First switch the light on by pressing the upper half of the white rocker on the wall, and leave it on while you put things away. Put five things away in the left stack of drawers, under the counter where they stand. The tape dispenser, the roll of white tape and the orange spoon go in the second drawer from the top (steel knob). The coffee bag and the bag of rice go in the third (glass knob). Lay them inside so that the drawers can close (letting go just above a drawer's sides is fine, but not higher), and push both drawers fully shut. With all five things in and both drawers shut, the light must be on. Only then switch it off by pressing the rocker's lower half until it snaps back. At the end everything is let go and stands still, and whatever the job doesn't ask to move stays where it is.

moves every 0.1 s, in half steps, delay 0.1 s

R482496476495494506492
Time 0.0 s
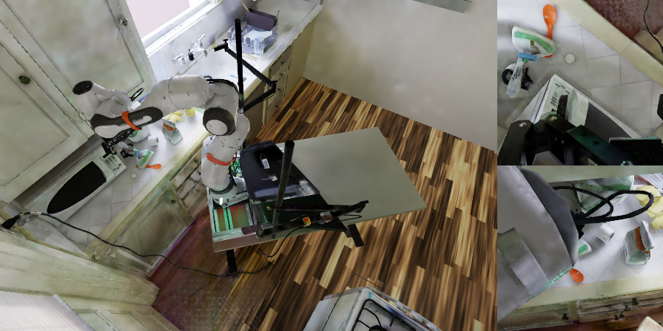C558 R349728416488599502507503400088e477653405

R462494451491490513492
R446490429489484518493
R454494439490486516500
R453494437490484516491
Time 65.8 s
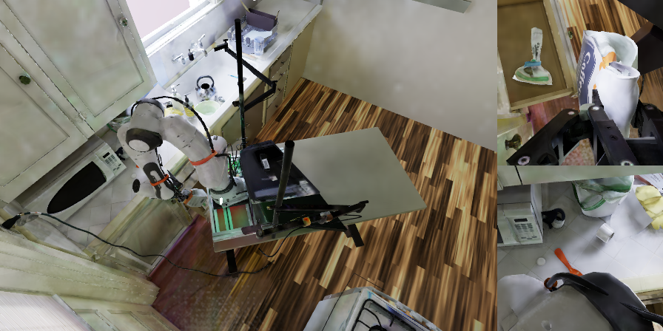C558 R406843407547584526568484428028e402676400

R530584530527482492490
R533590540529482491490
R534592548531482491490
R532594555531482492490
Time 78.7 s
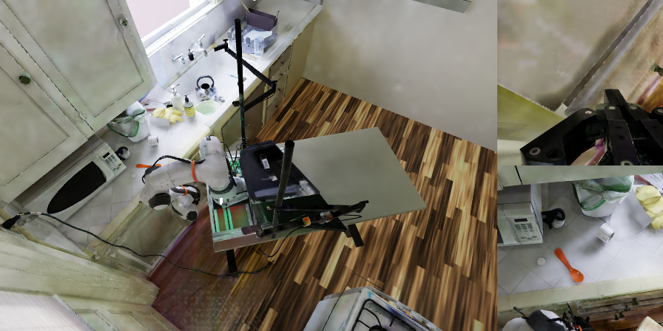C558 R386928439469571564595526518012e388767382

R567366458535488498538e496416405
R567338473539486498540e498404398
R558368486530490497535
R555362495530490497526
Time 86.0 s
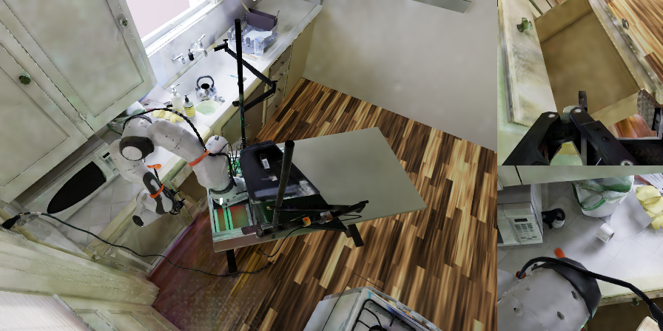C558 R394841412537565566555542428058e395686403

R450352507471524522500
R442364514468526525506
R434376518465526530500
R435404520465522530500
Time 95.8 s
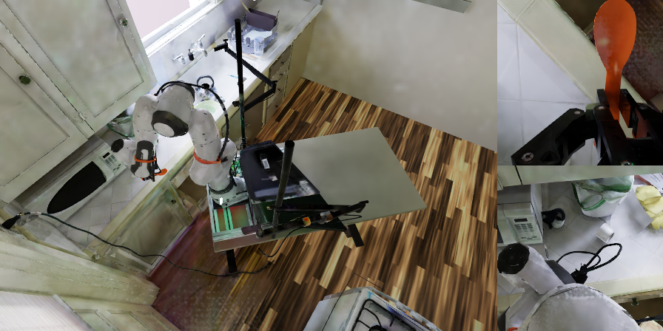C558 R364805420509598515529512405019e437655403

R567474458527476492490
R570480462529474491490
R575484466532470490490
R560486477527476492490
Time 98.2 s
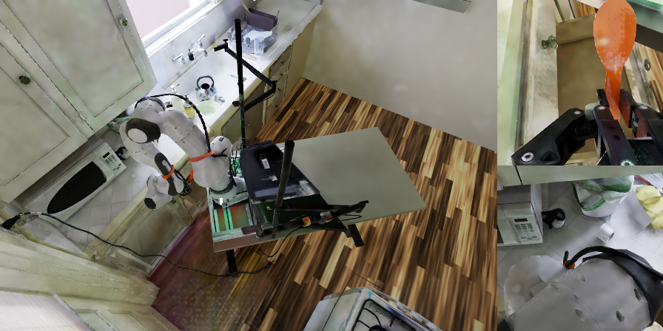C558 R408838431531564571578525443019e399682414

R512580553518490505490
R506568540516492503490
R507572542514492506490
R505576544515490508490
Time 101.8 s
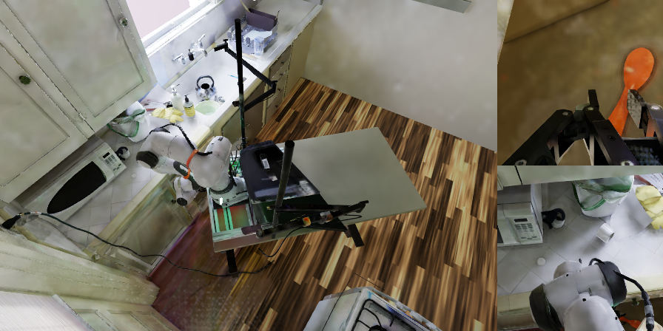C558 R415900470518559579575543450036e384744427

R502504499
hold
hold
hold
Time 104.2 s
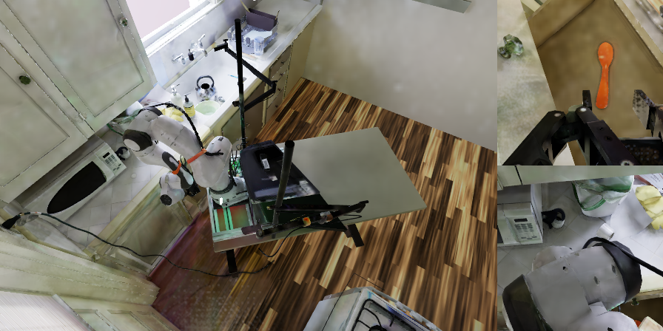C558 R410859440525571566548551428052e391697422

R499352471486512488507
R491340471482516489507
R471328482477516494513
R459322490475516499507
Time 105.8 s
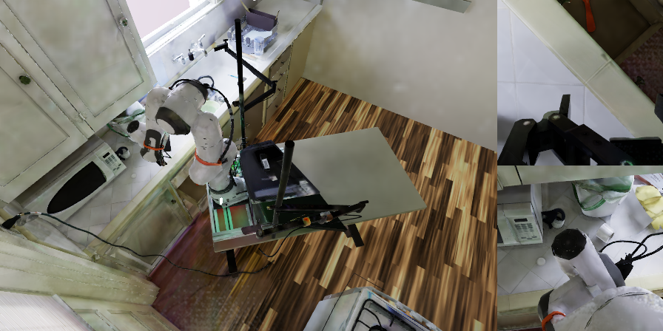C558 R376801451508599513523511403084e443653406

R467472542484496528500
R463474551488496529500
R459476557491496530500
R464482545491496526500
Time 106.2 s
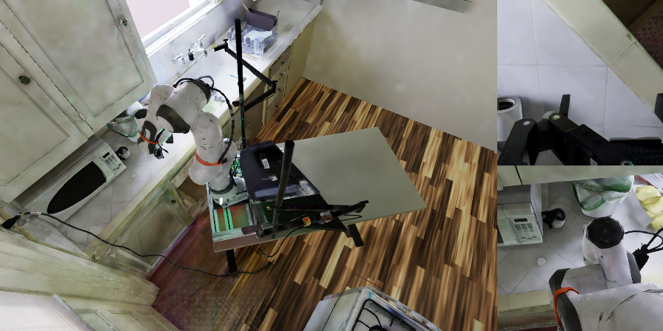C558 R371797460491599507521509403084e444653407

R459490550496496526500
R453496557498496528500
R456500547499496523500
R454506554503496522500
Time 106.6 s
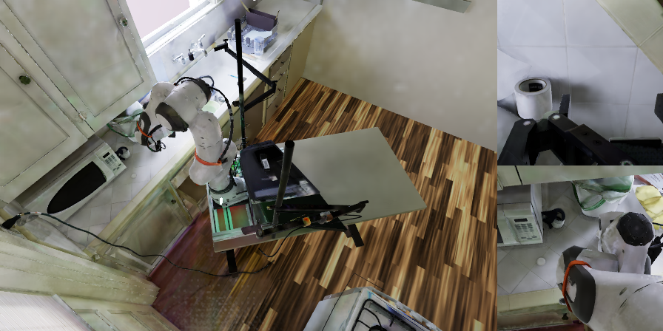C558 R366794470477597507518511402084e443654410

R451508557507496521500
R452510555508496519500
R454514548509498514500
R459516536507498510500
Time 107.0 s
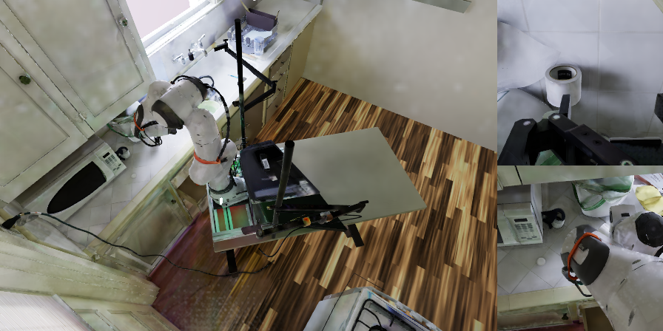C558 R361794480468594512516518403084e438656414

R462516526507498508500
R466516519506496506500
R471514515504496507500
R474512512504496505500
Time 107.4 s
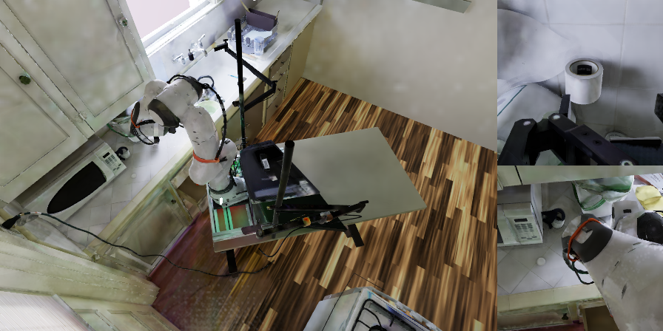C558 R357796485465592516515522404084e434658417

R476510510502498506500
R478508509502498506500
R477508507
R480508502501496504500
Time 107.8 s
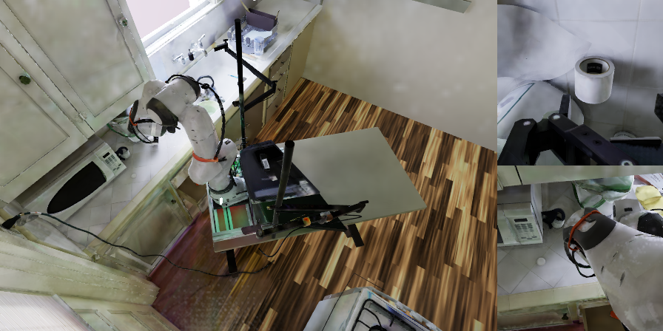C558 R356796488463591518513524404084e432659420

R482508497
R485506492
R486506490
R488504489
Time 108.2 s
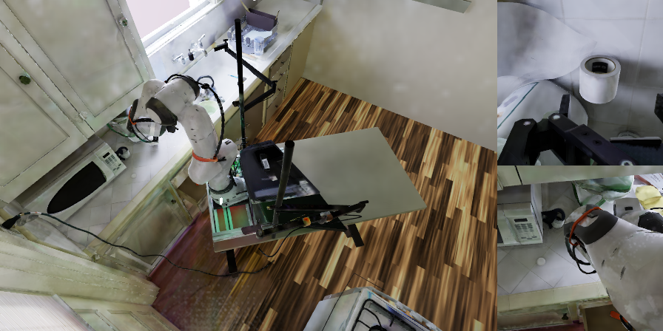C558 R355797489463591519513525404084e431659421

R488504489
R491504492
R494502495
hold
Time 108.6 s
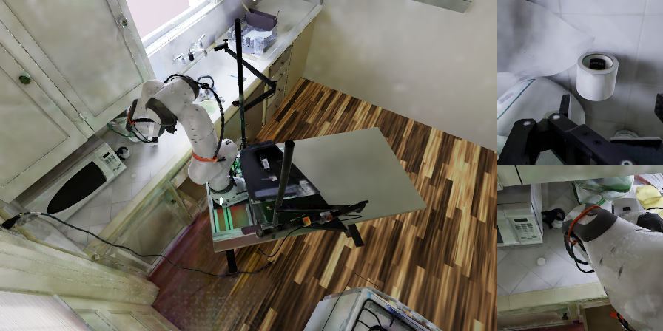C558 R354797487462591518515525404084e431660421

hold
hold
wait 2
R489526505
R476550512
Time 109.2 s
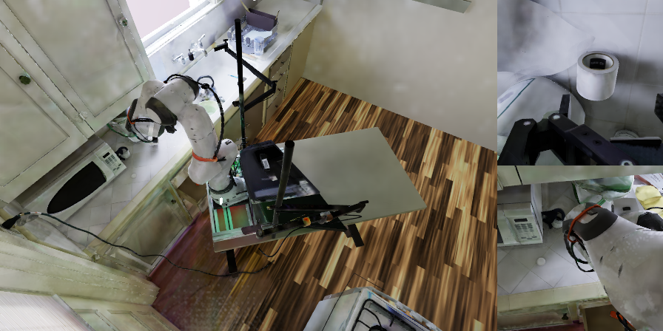C558 R354797487462591518515525404084e429661423

R467574521
R463590528
R464588532
R466582532
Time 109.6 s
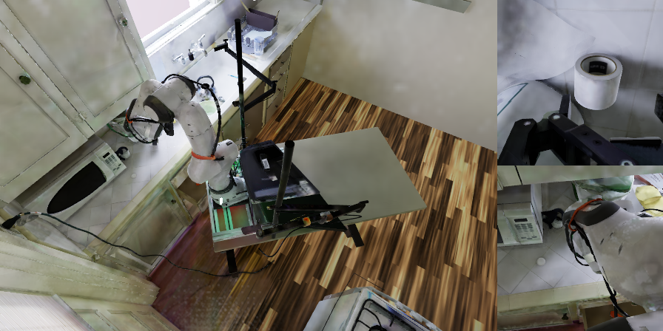C558 R350807489462591517515524404084e425666430

R471562528
R475544522
R482526516
R486512510
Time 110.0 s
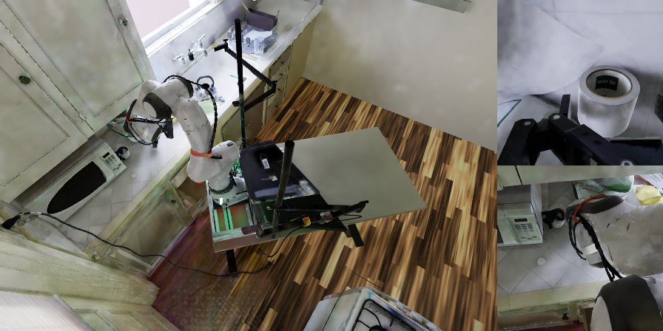C558 R346816492462591516515523404084e420673438

R492504507504502499460
R497500505504502499460
R499498503504500499460
R499500503504500499460
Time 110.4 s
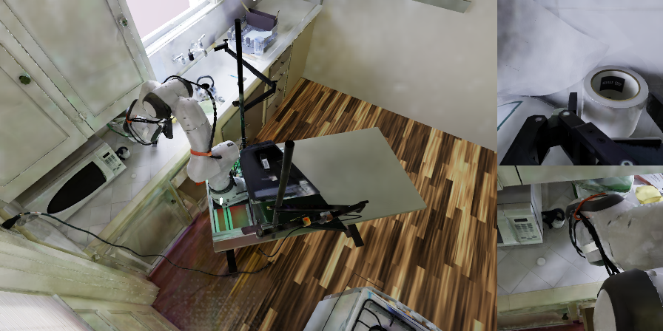C558 R345816492462591517515524404062e419674439

R500500500502500499460
R500500500502500499460
R500500500502500499460
R500500500502500499460
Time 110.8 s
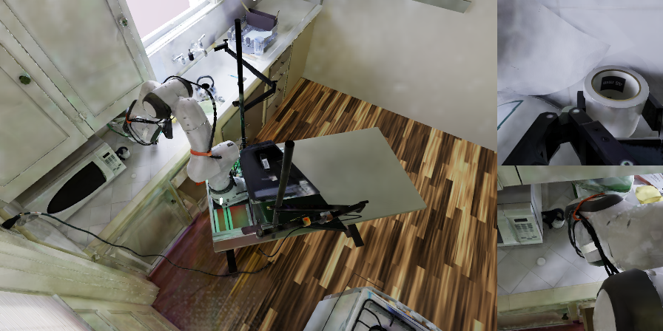C558 R345816493462591518515525404057e419674439

hold
hold
hold
hold
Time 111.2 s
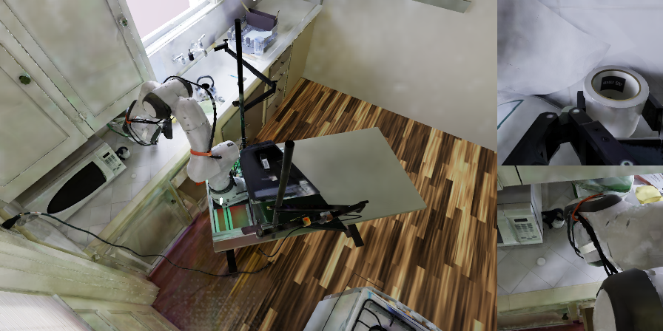C558 R345816493462591518515525404057e420673438

R513474494
R525448486
R537422478
R547402469
R540416467
R534440467
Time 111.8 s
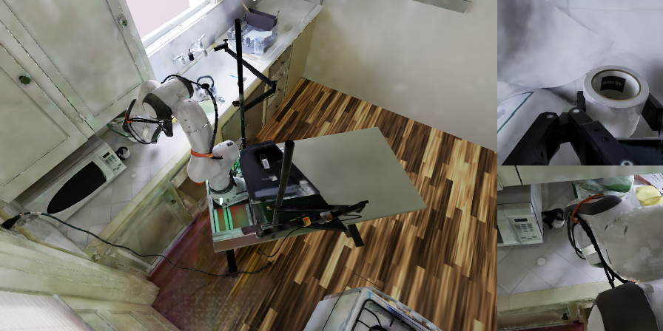C558 R348807493462590520514527405057e422669433

R527466471
R524486476493500498490
R519494481493500498490
R516494485
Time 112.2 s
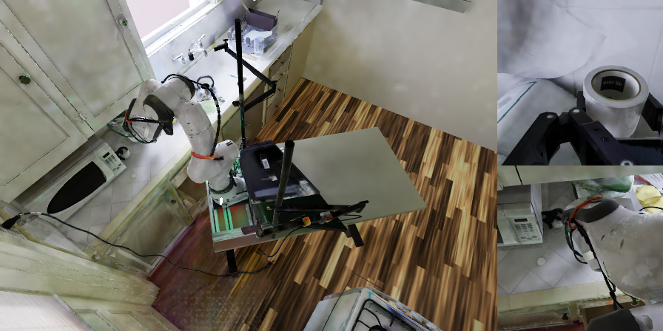C558 R350804490462590519515527405057e425665429

R511490488
R505488490
R502490493
R499494496
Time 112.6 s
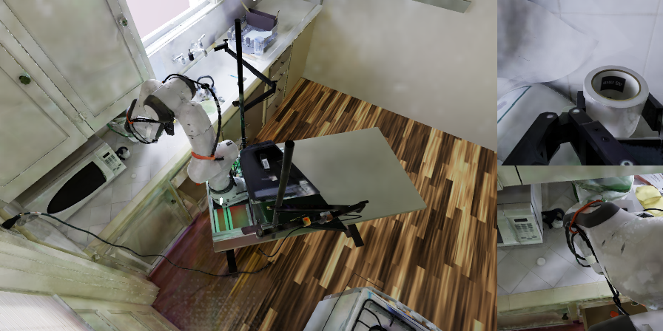C558 R351803489462591518515525404057e426664427

hold
R499502503
R499504504
R499504504
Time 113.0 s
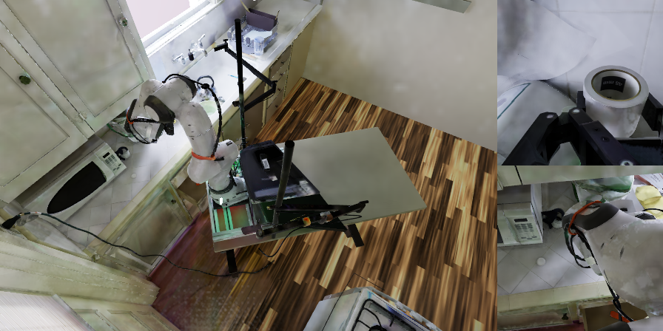C558 R351803489462591518515525404057e427663426

R499504503
R497504503
R497504503
R497504503
R499504503
R511502476494498494490
R526502448486494488490
R528498443485496486490
R538488426486496481490
R545480415487498479490
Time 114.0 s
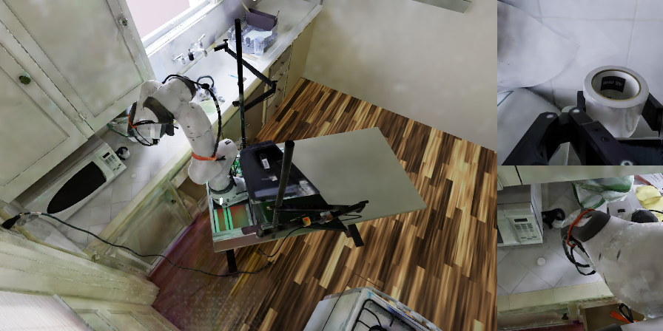C558 R354805483468594510520517403057e427662423

R540478425488498483490
R544478419492500480490
R548480418493500477490
R543482430495500478490
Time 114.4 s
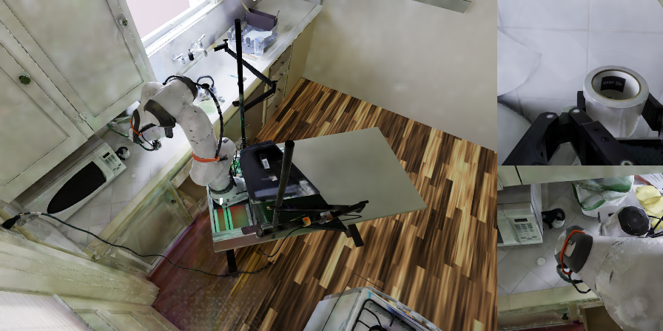C558 R359805471480598504523508403057e431659418

R544482426497500478490
R547484423501500475490
R543484430502500479490
R548484426507500477490
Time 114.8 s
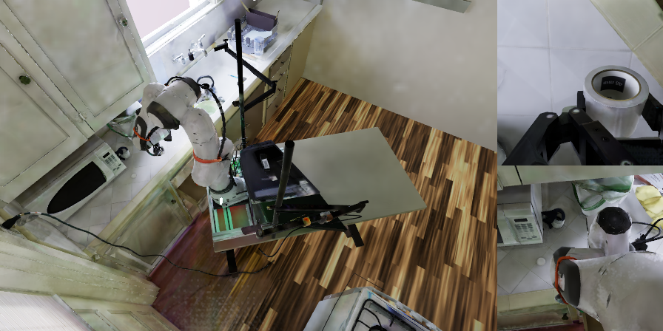C558 R366805460495600503525504403057e435656413

R553484427511500476490
R553486429513500475490
R557486428518500476490
R560488429521498475490
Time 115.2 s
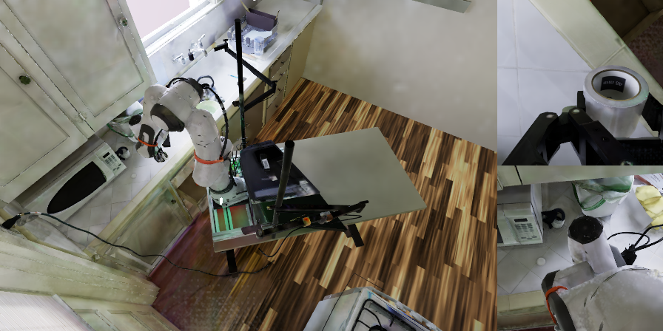C558 R374805451510599509527506404057e438655410

R555490435521498479490
R558494438525496480490
R563498441530494480490
R554498452526496483490
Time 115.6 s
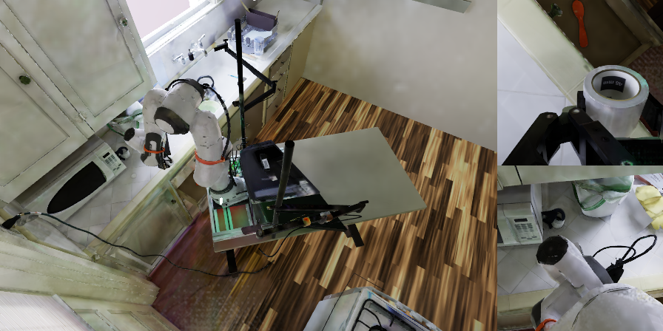C558 R384806442523595522530514406057e441654406

R557510455529494485490
R561520460533492484490
R549520468527492487490
R546540471526490488490
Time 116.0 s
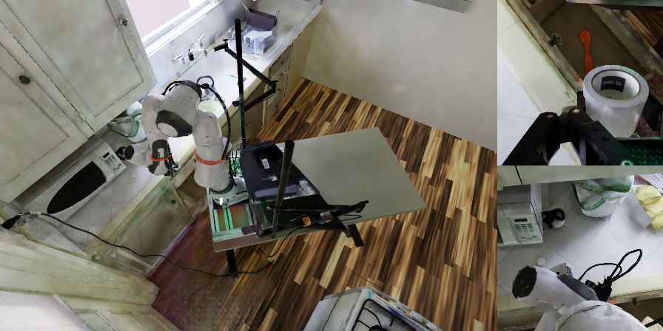C558 R393808436531588537536526410057e439654404

R542556479526488488490
R541564483525488486490
R538578486523486487490
R532586490521486487490
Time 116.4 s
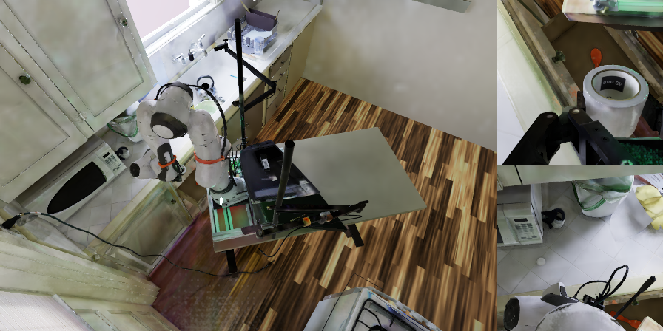C558 R401815435533579551543535417057e430657404

R528594496522484489490
R515576495514488491490
R510580499512488492490e390572496
R509586508512488492490e391580492
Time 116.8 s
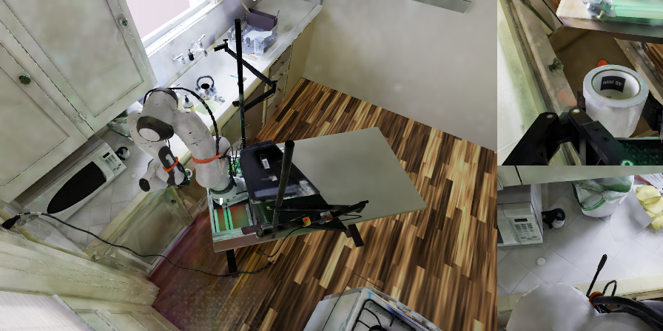C558 R407826435532573560551540424057e415665406

R513594515513486494490
R509578510511488495490
R510584514509490495490
R507588517507488496490
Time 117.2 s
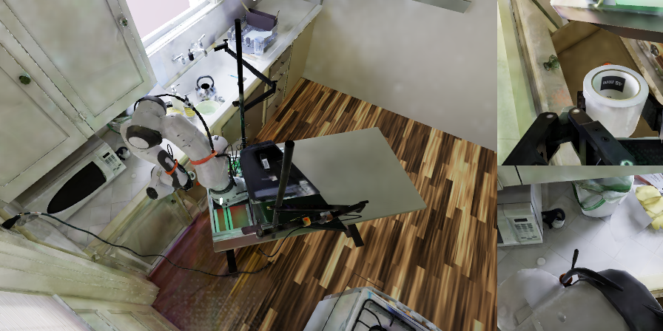C558 R409837437530568567557543430057e403676405

R507596523507486496490
R507580517505490496490
R508586519505490496490
R505590522504488499490
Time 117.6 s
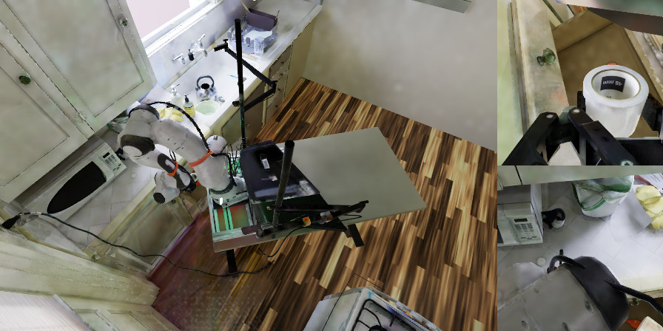C558 R411847441527566571562544436057e393687405

R504598526504486499490
R505580517504490499490
R500584521503492501490
R491586524504492505490
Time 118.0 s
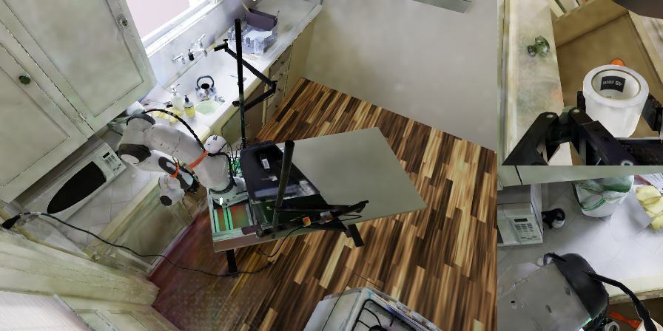C558 R412858445522564573566545440057e386700405

R486586528504492507490
R483590534505496511490
R483594541504500513490
R487586538504502511490
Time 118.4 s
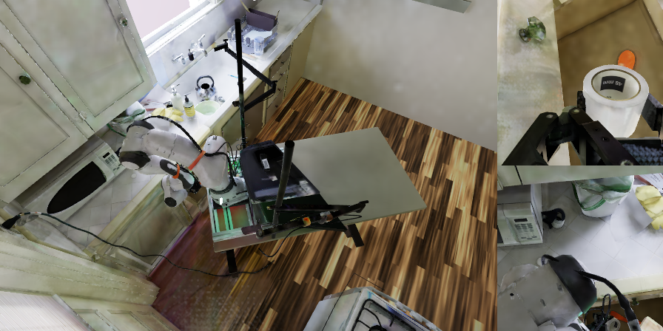C558 R409869451516563576566551444057e382711405

R495588539502502508490
R504592541502502506490
R509586535
R518592538499504504490
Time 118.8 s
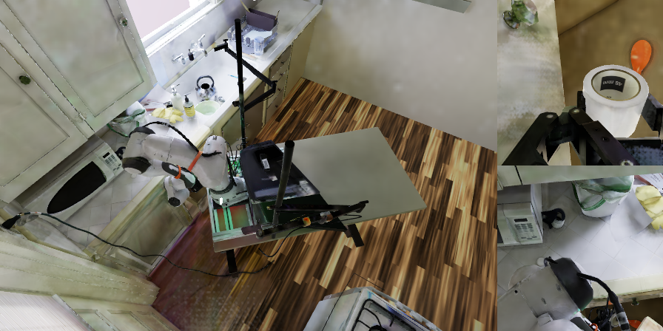C558 R407879459513561578564555446057e380723407

R522590537
R523586535499504503490
R521568521
R521562512
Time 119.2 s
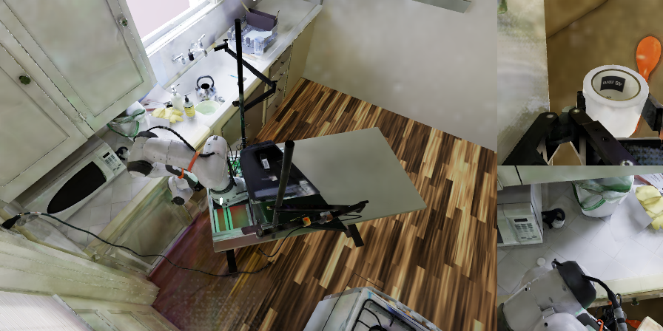C558 R409889466512560579563557447057e379733410

R519554507
R517548507496502501490
R519544507
R518540505
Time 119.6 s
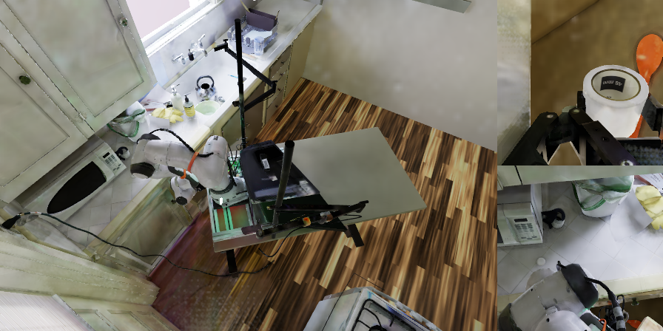C558 R410894469511560579563558448057e380740412

R519536500
R518534498
R518534498
R518534498
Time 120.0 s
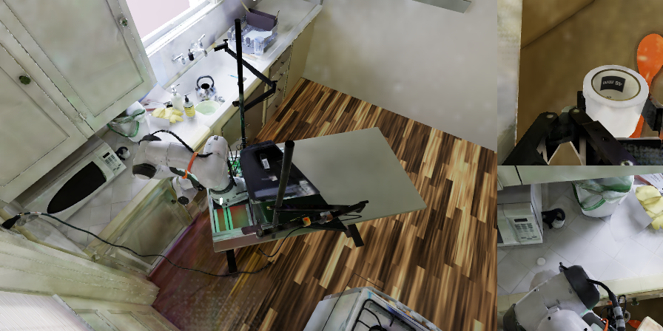C558 R411897470510560580563558448057e380743412

R518530497
R517524493496504499516
R514520490496504499516
R513516488494504500516
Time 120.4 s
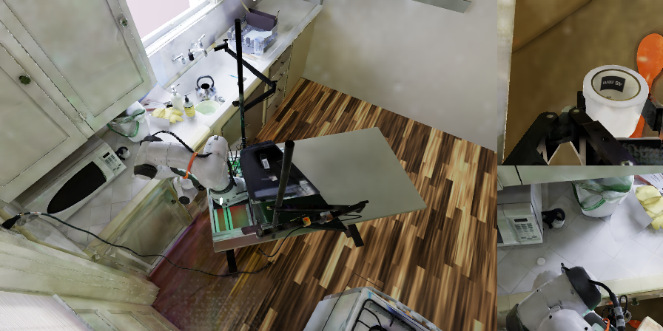C558 R412898472510560580563558448063e381745413

R513514488494504500509
R513514488496504499500
R513514488496504499500
R509512489
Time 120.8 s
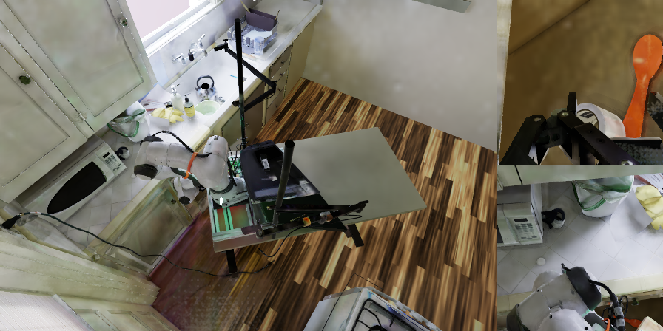C558 R413899471511560579563558448072e381745413

R506510492
R502506493
hold
hold
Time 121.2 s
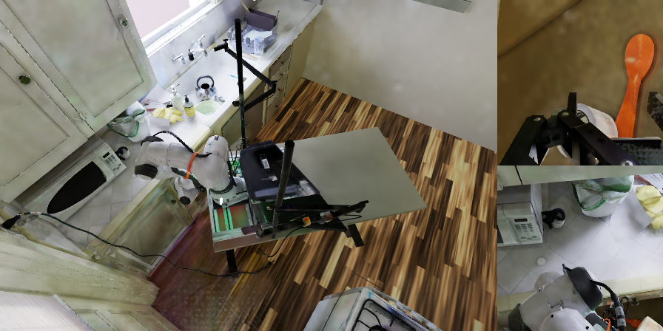C558 R413900470512561578562557446072e381746414

hold
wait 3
R494482494504510513500
R487466485508520525500
R483450478513528534500
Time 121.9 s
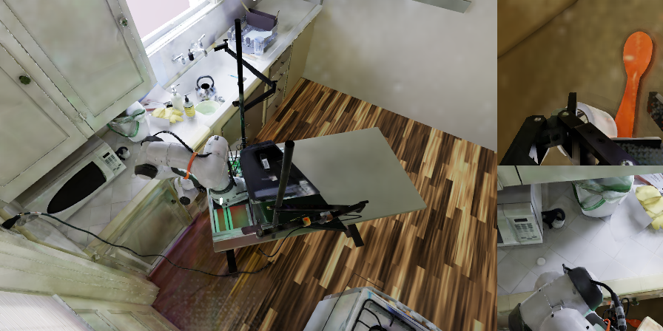C558 R413901469511562578557560444072e381745414

R482432476516532539500
R486422475517534541500
R490418476517534541500
R499408475516534537500
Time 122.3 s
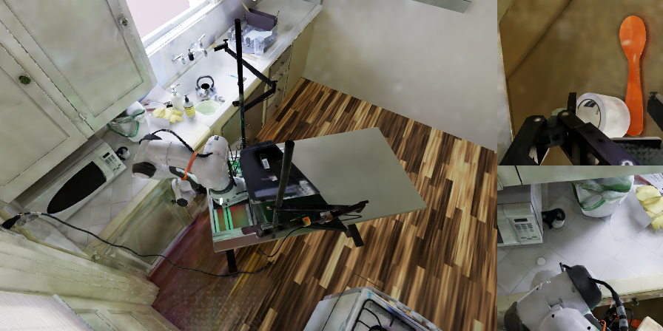C558 R409895466511560579533573440072e380740413

R505402475513534536500
R515372468511528522500
R524344461507522510500
R528322454504516499500
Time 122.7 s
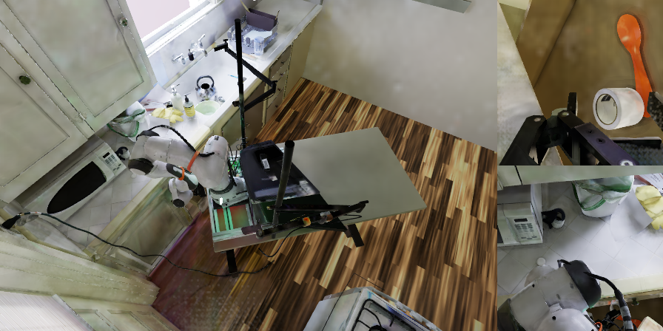C558 R409884461515559580514578440072e380729412

R520352464503510497500
R522346462501506491500
R515342455495502485500
R510330445489500478500
